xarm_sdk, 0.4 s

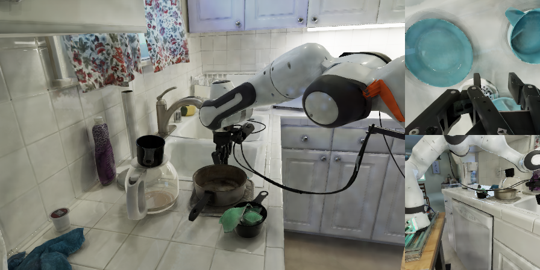R 741 -194 -34, 4 -6 -100, -18 98 -7, 34. Camera 161 569 464, 62 -70 -35, -76 -65 -5
arm.set_servo_cartesian([740.9, -193.5, -33.8, -176.1, 1.9, -169.4])
arm.set_gripper_position(348)

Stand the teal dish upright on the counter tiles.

arm.set_servo_cartesian([758.2, -226.5, -90.6, -174.2, -0.3, -179.4])
arm.set_gripper_position(346)
